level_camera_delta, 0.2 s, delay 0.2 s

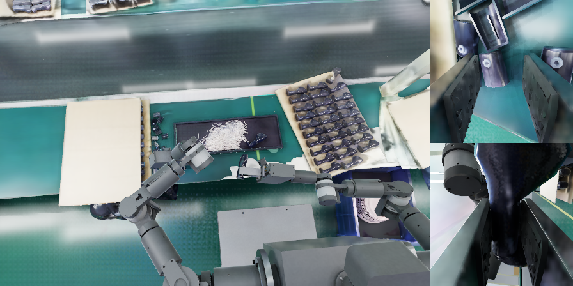R 98 944 162, -99 -13 6, -13 99 -1, 17. L -206 1113 213, -42 91 -7, 89 42 16, 28. Camera 1139, 0 96 27, 100 0 0

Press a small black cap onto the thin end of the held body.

R500500500500500500483 L502490500499500499501
